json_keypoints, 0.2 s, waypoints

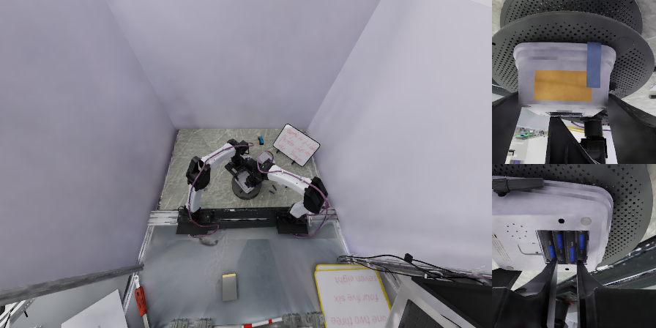R 186 -34 124, 20 14 -97, -76 -60 -24, 18. L 250 13 118, -15 -11 -98, 65 -76 -1, 85. Camera -160 12 972, 50 -3 -87, 1 -100 3
{"right": {"points": [162.6, -49.8, 240.5, 200.7, -22.1, 128.5, 171.5, -45.0, 119.4]}, "left": {"points": [268.2, 26.8, 236.2, 284.4, -26.6, 117.7, 216.2, 53.1, 118.9]}}

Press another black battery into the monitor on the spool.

{"right": {"points": [161.3, -49.9, 243.4, 196.5, -20.2, 131.1, 167.8, -43.1, 122.3]}, "left": {"points": [272.2, 30.0, 209.4, 272.7, 1.8, 88.5, 231.2, 49.9, 93.9]}}
